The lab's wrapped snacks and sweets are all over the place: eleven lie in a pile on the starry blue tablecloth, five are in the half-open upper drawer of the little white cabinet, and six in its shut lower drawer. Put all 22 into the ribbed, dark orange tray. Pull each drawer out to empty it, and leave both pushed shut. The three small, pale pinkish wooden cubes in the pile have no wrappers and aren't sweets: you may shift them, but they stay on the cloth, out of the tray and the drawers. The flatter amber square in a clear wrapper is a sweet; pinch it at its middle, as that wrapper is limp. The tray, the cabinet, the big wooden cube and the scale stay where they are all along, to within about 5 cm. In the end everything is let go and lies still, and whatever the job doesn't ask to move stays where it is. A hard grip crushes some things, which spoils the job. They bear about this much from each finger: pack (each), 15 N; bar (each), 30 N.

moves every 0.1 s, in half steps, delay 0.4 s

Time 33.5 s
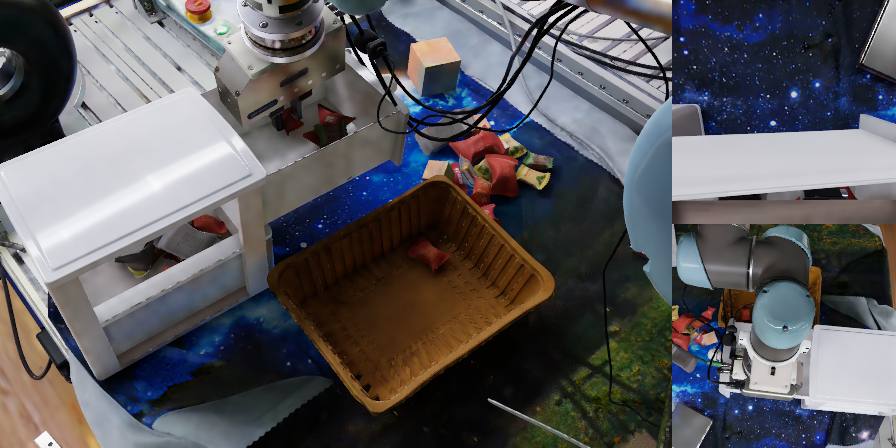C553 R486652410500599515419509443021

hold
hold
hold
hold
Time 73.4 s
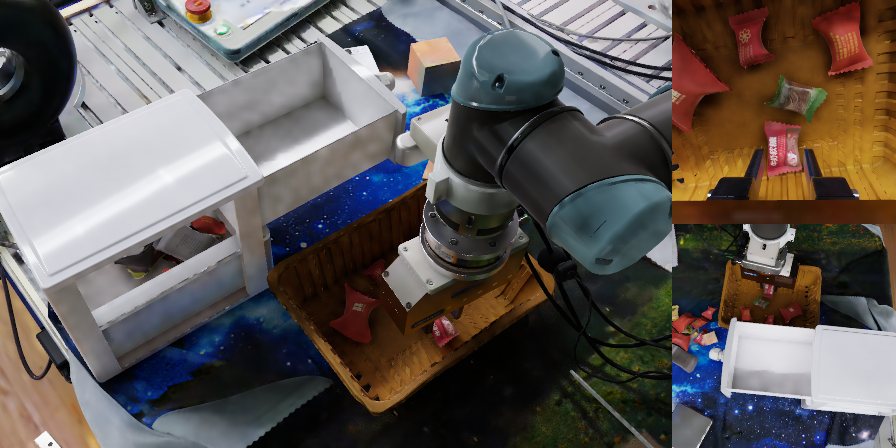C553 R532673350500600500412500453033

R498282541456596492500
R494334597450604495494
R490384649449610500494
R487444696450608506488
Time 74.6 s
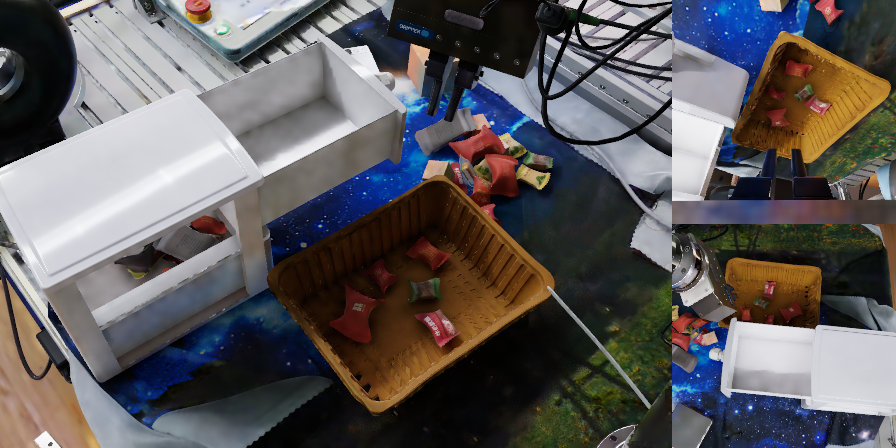C553 R529627389477589462414500551009

R487558590490532510500
R477570531493520507500
R469580486497512505500
R472564473496506503500
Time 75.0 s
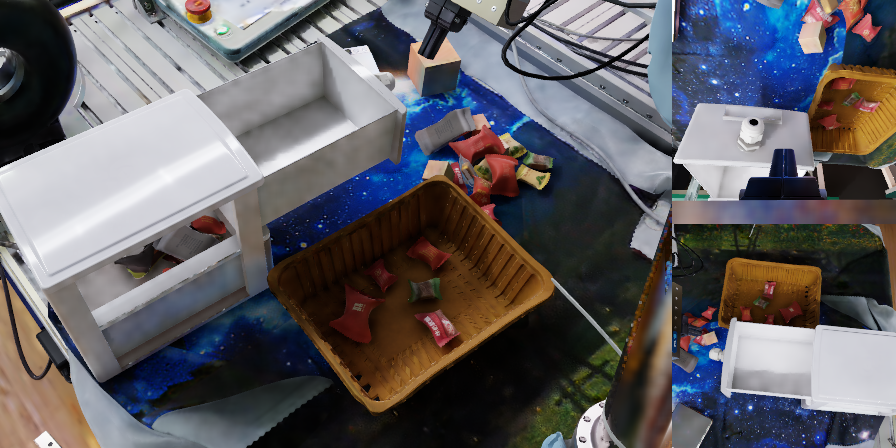C553 R527628413459583462431500572000

R478544472
R484524481
R491512487
R495506493
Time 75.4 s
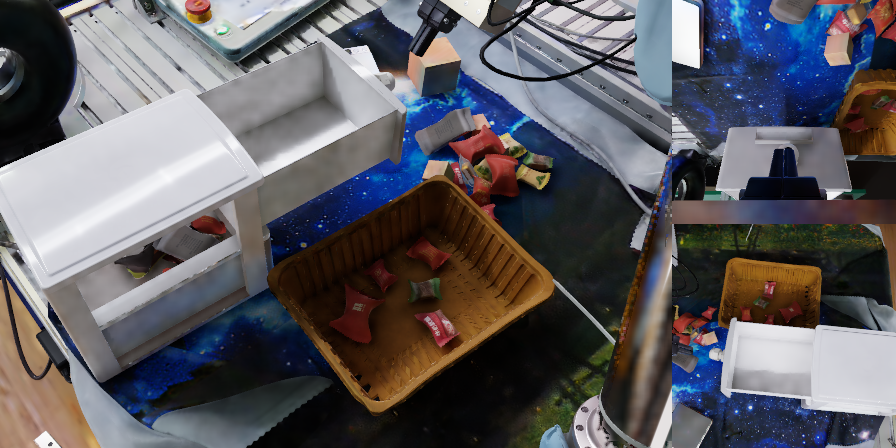C553 R525636422451580464441500581000

R497502494
R497502496
hold
hold
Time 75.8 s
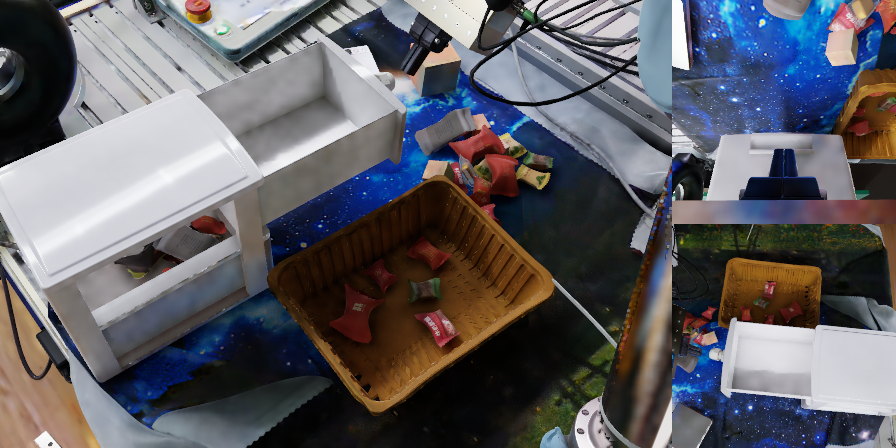C553 R523640420450579464442500581000

hold
hold
R482498489
R465498476
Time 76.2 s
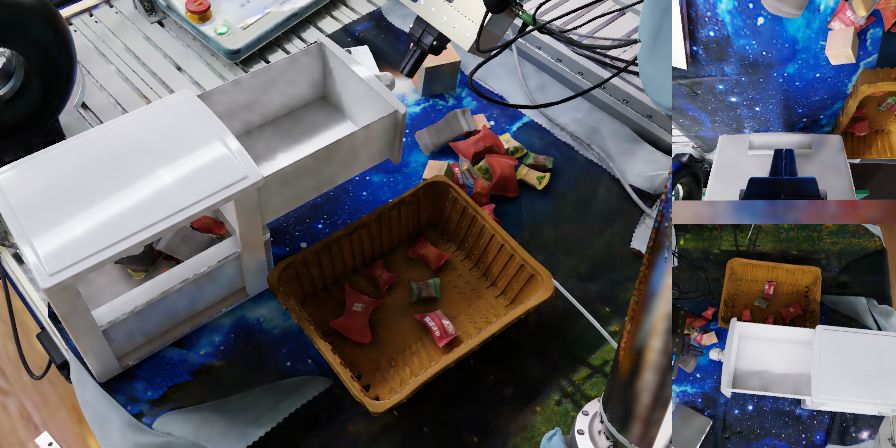C553 R522641419450579464442500581000

R441498458
R424500445
R396500426
R375500410
R361500401
R353500394
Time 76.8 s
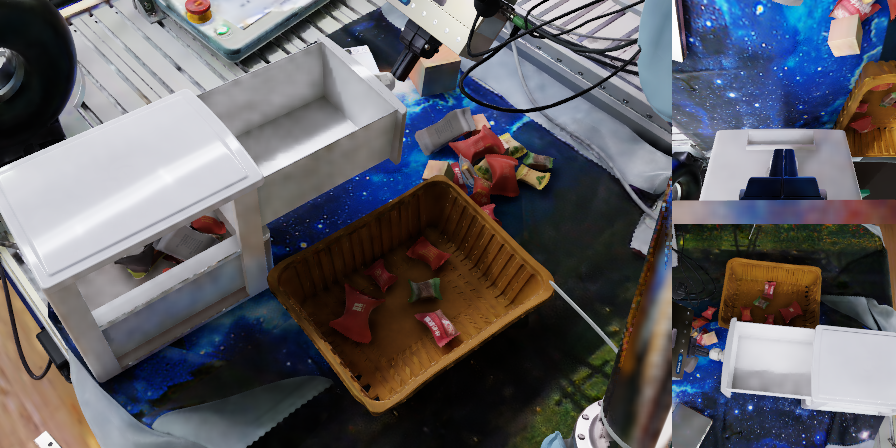C553 R519641417450579464442500581000

R358500395
R360500397
R379500411
R395500422
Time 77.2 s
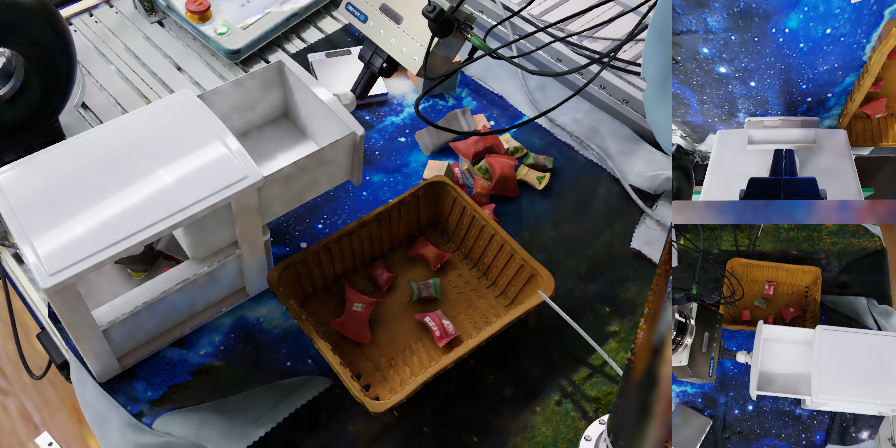C553 R507641408450579464442500581000

R426500445
R452500464
R473500479
R486500490
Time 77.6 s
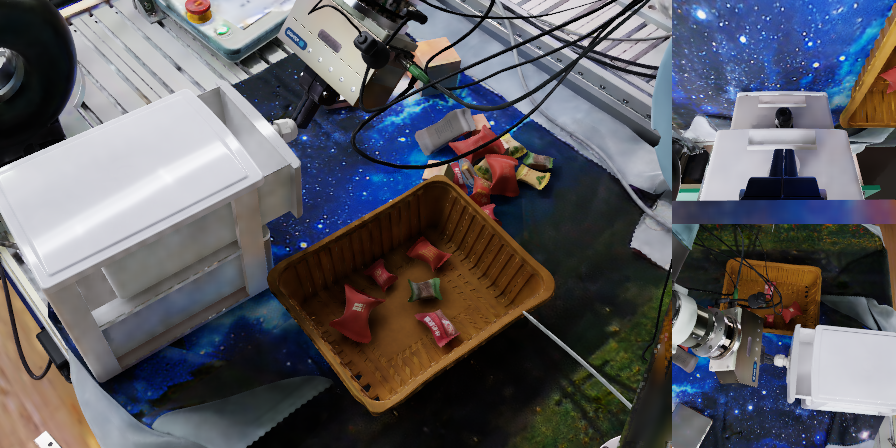C553 R488641395450579464442500581000

R493500495
hold
hold
hold
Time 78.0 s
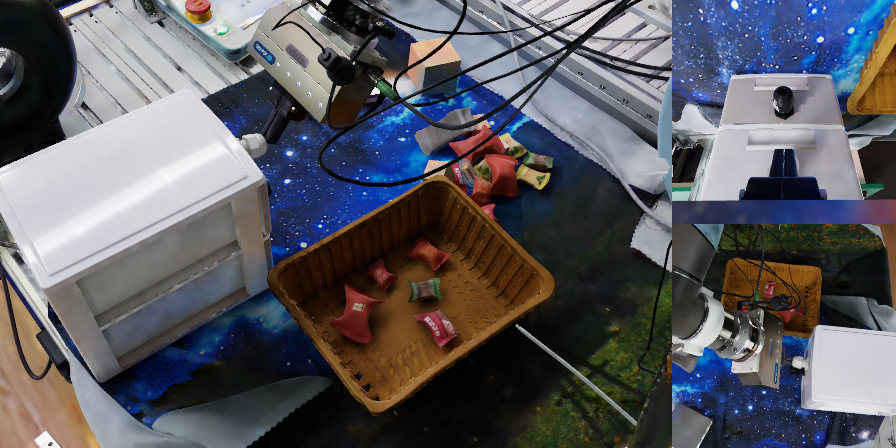C553 R481641389450579464442500581000

hold
hold
R521508516500500500540
R543516530500500500540
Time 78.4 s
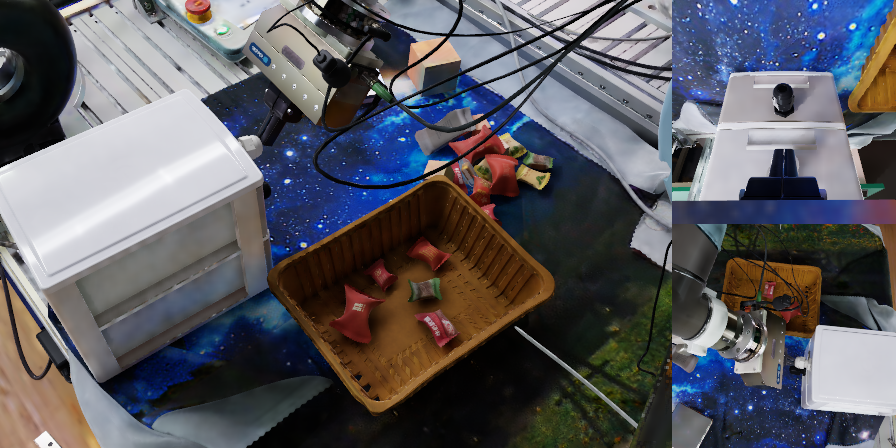C553 R480641389450579464442500581000

R538550527500500500538
R528582521500500500518
R491616496500500498505
R458638473
R450620465
R450596463
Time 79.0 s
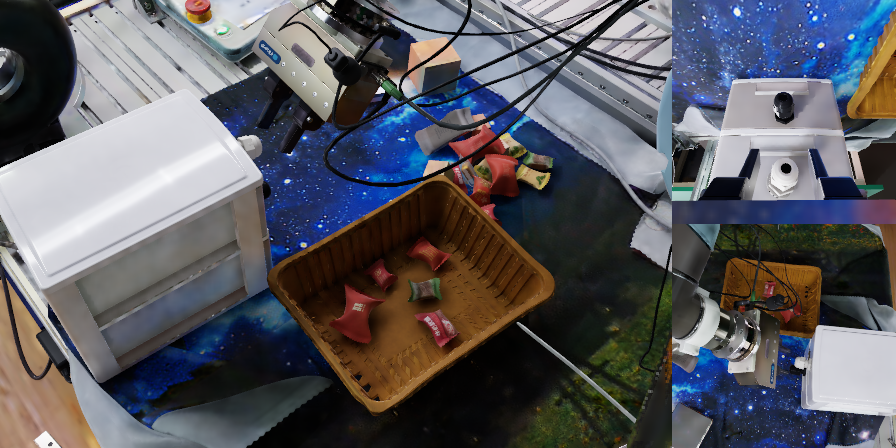C553 R483642391450579464442500581043

R464562472
R476536482
R488520490
R493512493
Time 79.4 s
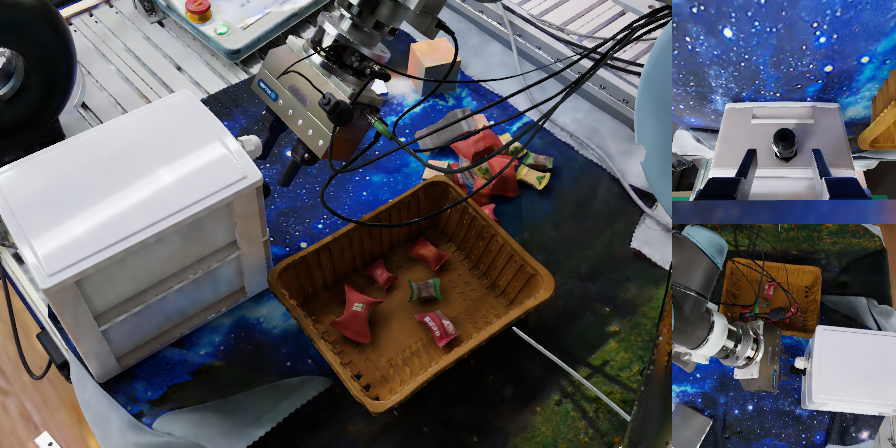C553 R480656390450579465442500581045

R497508496500500500492
R498506498500500500492
R500504498500500500484
R500502500500500500484
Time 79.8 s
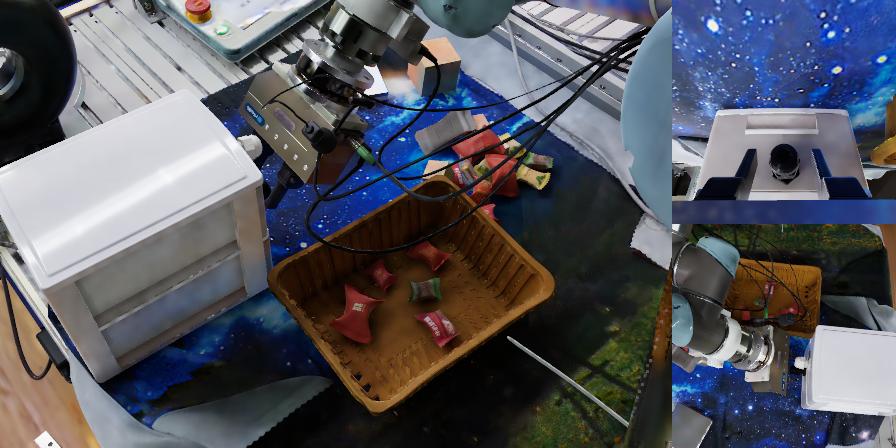C553 R477662387451579465442500581045

R500500500500500500484
R500500500500500500484
R500500500500500500485
R500500500500500500492
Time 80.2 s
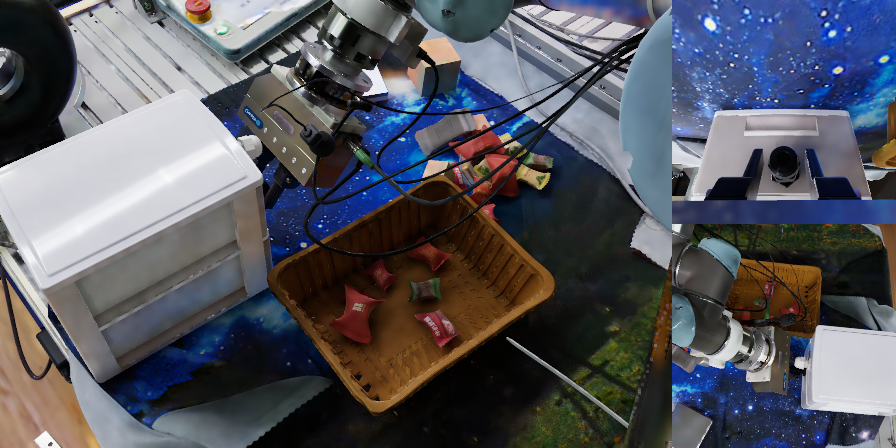C553 R477662387451579465442500581031

R500500500500500500492
R500500500500500500492
R500500500
hold
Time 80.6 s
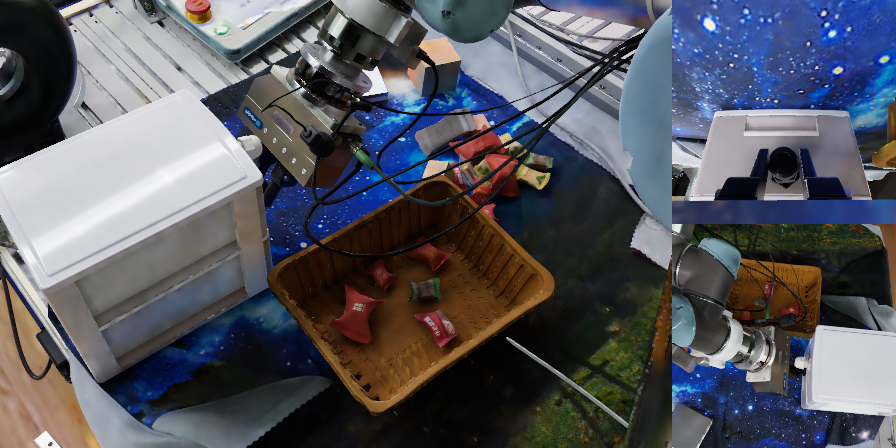C553 R477662387451579465442500581025

hold
R521500516
R543500530
R573500553
R600500572
R621500587
R632500595
R637498598
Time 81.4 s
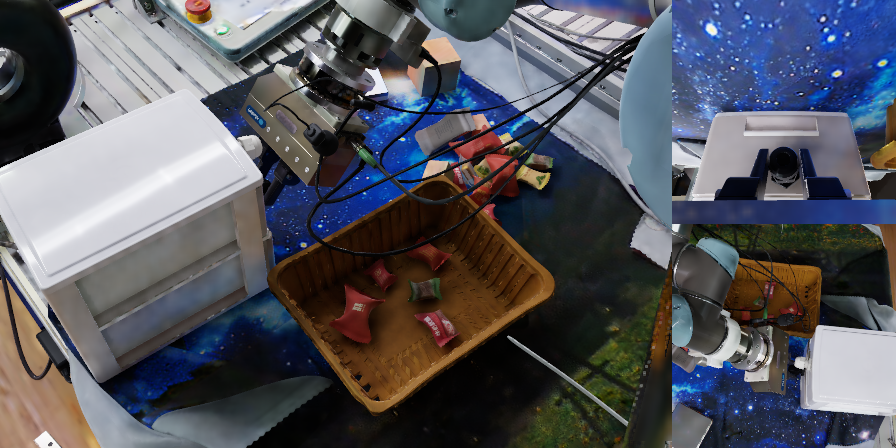C553 R478662388450579465442500581025

R637498598
R632498595
R627498590
R603498572
